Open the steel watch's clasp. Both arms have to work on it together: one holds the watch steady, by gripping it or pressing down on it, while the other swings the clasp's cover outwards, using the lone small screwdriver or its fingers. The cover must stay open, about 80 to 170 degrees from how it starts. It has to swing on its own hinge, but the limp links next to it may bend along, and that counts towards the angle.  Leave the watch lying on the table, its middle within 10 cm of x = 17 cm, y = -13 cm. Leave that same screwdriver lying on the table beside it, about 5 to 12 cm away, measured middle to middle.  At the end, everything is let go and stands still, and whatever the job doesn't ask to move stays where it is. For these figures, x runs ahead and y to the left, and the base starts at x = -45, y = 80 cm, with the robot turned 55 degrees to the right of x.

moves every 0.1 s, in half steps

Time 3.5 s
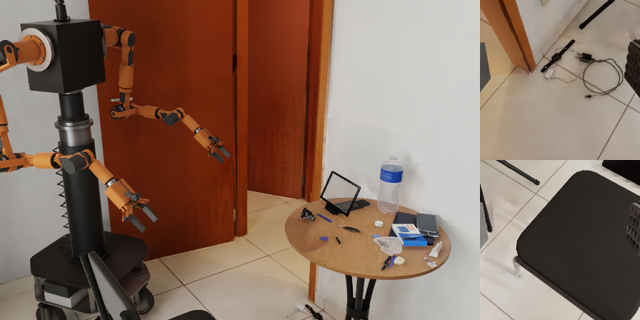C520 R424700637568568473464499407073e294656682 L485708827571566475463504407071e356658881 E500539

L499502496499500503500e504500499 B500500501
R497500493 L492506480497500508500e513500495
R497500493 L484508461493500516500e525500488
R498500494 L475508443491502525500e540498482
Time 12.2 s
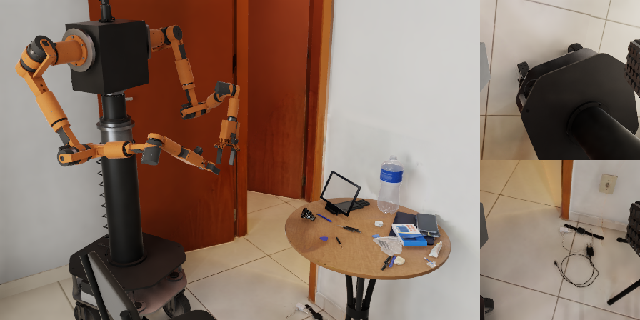C520 R474673704554559561575500434073e360646679 L483692764485594468433467434071e453647846 E500539

B519507493
B519507493
B519507493
B519507493
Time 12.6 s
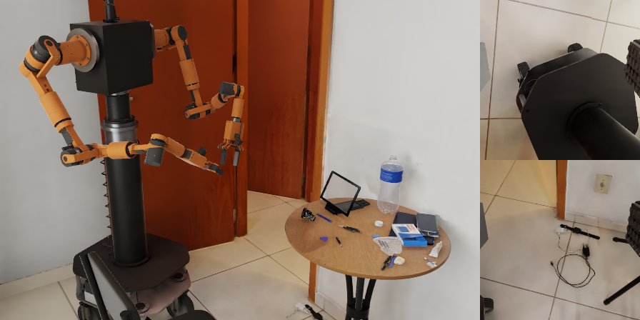C520 R477673701554559560574500433073e363646678 L488692762485594468432467435071e459647844 E500539

B519507492
B518508493
B518508493
B518508493
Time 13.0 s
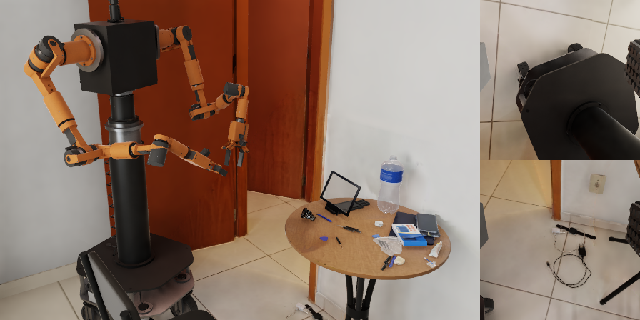C520 R481673699555559559573500432073e367646678 L492692759484594469431467436071e465647842 E500539

B519507493
B519507492
B519507493
B519507493
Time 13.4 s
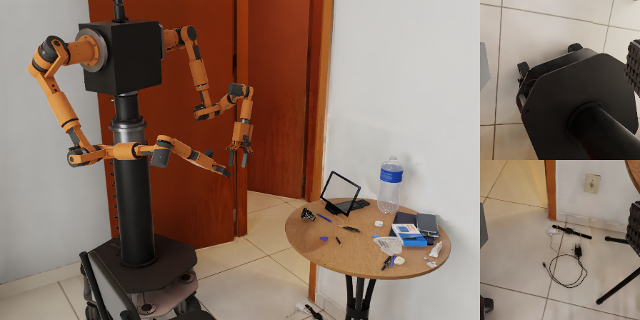C520 R485673696556559558572500431073e370646677 L497692756484594469430467437071e470647839 E500539

B519508493
B519508493
B519508493
B518507492
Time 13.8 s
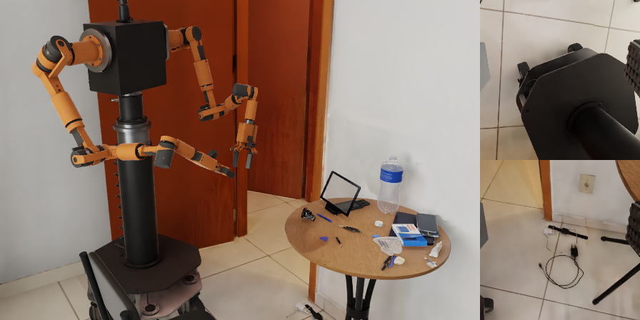C520 R489673694557559558571500430073e373646676 L501692754483594469429467438071e476647837 E500539

B518507492
B518507493
B518507493
B519508493
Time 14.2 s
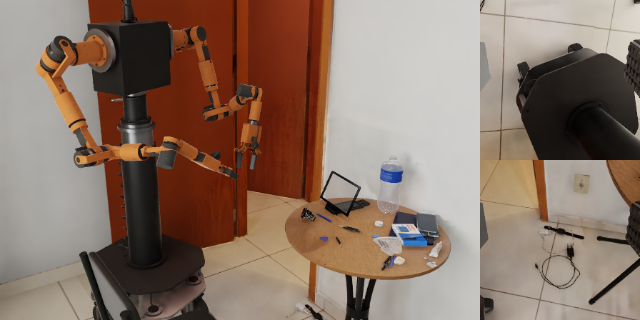C520 R492673691558559557570500429073e377646675 L505692751483594469428467439071e482647835 E500539

B519508493
B519508493
B519507493
B519507493
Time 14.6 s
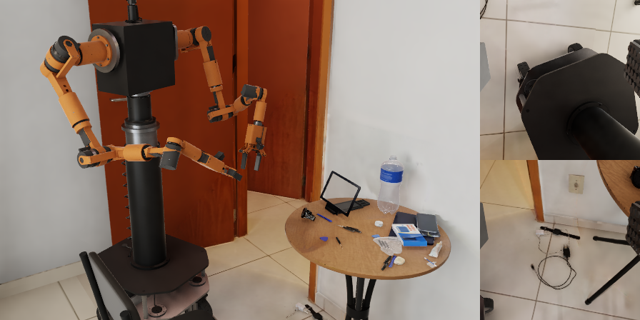C520 R496673689559559556569500428073e380646674 L510692748482594470427467440071e487647832 E500539

B518507493
B518507493
B518508493
B519508493
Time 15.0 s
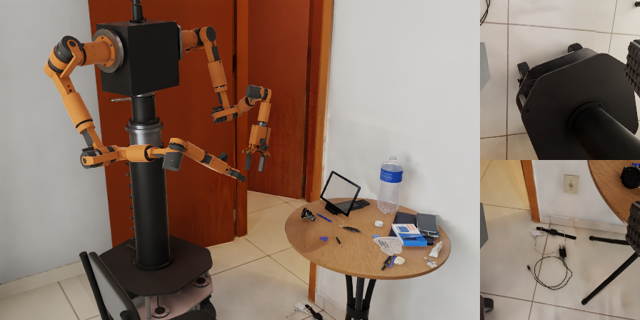C520 R499673686559559555568500427073e383646673 L514692745482594470426467441071e493647830 E500539

B519508493
B519507492
B519507492
B518507492
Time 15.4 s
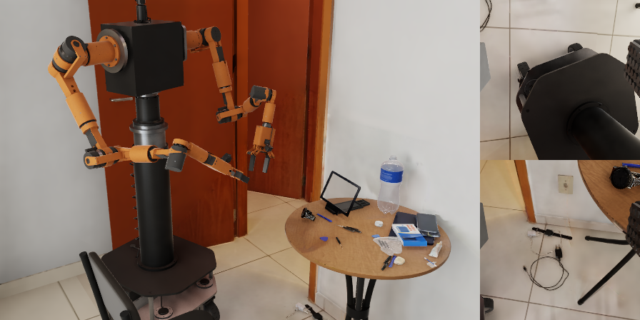C520 R502673683560559554567500426073e387646672 L519692742482594470426467442071e498647827 E500539

B518508493
B518508493
B519508493
B519507493
